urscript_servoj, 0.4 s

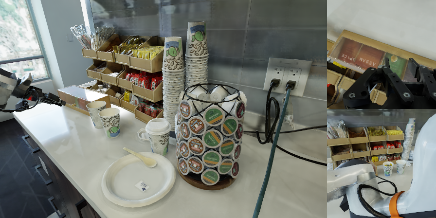R joints 51 61 -26 -66 -38 132 73, 764 343 69, 63 -46 -63, 30 89 -35, 44. Camera 38 -473 453, 86 29 -42, 30 -95 -4
servoj([0.8823, 1.0567, -0.4619, -1.1515, -0.6714, 2.3014, 1.2788])
rq_move(128)

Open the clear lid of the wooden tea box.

servoj([0.8059, 1.1496, -0.4376, -1.0024, -0.6380, 2.2650, 1.2388])
rq_move(157)
